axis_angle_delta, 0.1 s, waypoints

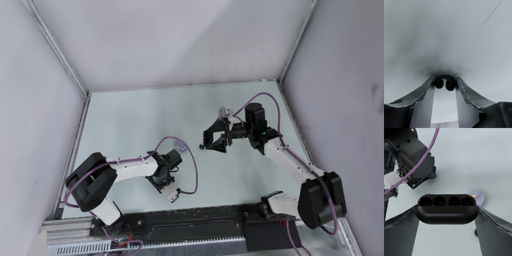R 247 -79 231, 9 98 -18, 100 -10 -1, 68. L 196 157 12, 11 10 -99, -65 76 1, 26. Camera -186 2 956, 56 -3 -83, -7 -100 -2

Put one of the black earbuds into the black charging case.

right position: 0.1 0.0 0.1; rotation: -0.18 -0.98 0.07 0.1; gripper: 2.7
left position: -0.2 0.1 0.0; rotation: 0.18 0.56 0.81 0.8; gripper: 1.8
